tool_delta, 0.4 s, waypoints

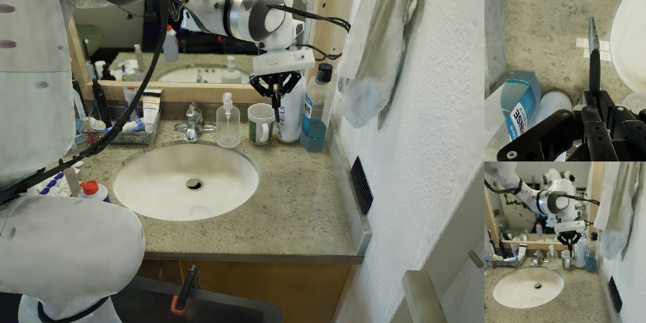R 97 498 842, 11 99 8, -99 12 -8, 11. Camera 714, 1 64 77, 100 -1 0

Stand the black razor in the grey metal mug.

R379512455500447534489
